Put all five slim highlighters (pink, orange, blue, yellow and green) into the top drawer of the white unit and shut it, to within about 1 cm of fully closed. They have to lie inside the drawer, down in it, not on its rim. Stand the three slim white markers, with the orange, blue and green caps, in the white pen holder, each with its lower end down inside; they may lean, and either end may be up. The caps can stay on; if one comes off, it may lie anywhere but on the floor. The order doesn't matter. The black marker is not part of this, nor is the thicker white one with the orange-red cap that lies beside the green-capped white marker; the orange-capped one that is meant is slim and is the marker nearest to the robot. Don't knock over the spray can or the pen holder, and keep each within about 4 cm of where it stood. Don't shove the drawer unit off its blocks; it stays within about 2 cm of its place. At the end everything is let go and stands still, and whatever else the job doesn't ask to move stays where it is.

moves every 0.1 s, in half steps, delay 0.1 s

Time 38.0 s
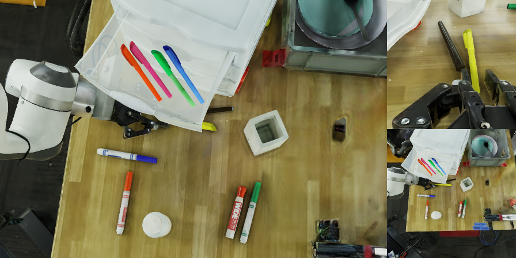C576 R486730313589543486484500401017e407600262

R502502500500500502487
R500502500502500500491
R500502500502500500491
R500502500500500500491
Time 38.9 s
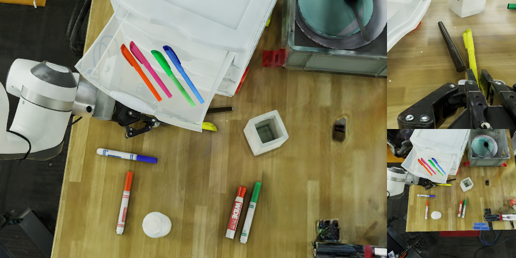C576 R486730313589544486484500401009e406600262

R433444490501502478491
R407428485500504466491
R384420477500506462491
R389412471504508466491
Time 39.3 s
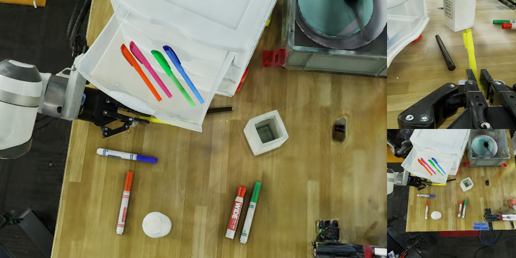C576 R472721311594529485483503401009e398595263

R418390464504512482491
R434378464504514496491
R457364467507516509491
R468360466507516513491
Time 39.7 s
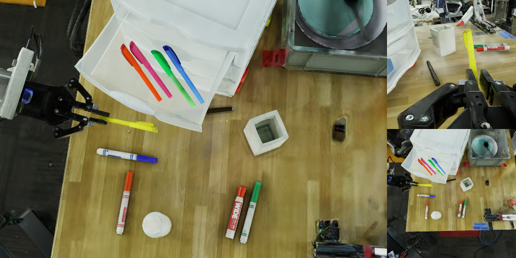C576 R455699305595520477475508403009e386583257

R477362471505518513491
R480362478503522510491
R491368495501522506491
R499374508503520506491
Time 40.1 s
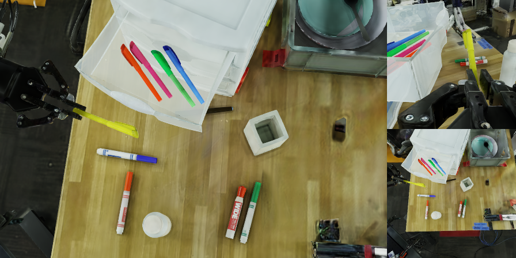C576 R451671301590528466462510408009e383566240

R524404539507514513491
R539428561508510517491
R565460586515510530491
R577476597518512540491
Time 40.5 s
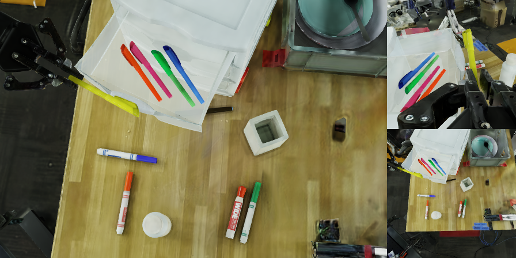C576 R456652310583540460452510413009e385563235

R568492574519520546491
R548502538513528544491
R515540514506526533491
R511560507505520523491
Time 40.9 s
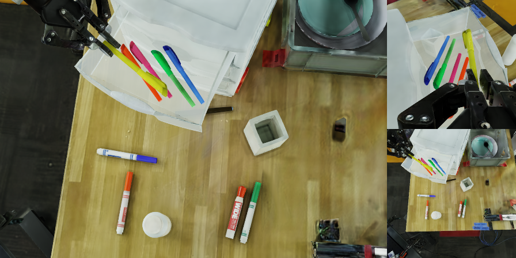C576 R469652322560567455437504422009e393570242

R502562500501510510491
R500540502
R496506502
hold
